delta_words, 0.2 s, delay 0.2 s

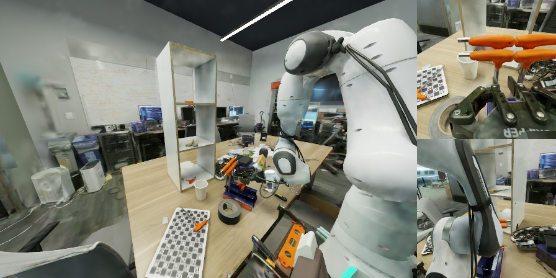R 175 416 637, -77 37 51, 55 -1 84, 27. Camera 597, 0 27 96, 100 0 0

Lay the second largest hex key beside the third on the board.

R left 34 down 21 away 21 tipright 1 close 1
